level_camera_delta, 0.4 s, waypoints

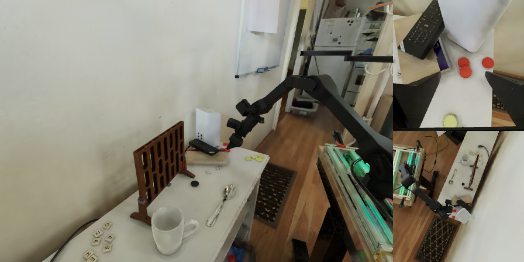R 176 450 859, -50 84 20, 37 0 93, 86. Camera 502, 0 41 91, 100 -1 0

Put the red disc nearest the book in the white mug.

R499505502500500500460
